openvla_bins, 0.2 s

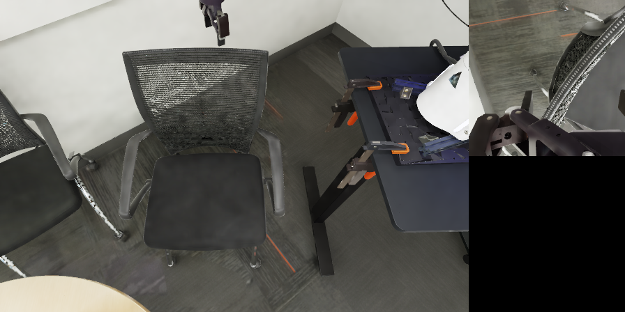R -58 -361 788, 0 47 88, 44 79 -42, 88. Camera 755, 0 -48 -87

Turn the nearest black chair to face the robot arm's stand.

126 128 131 128 128 128 255
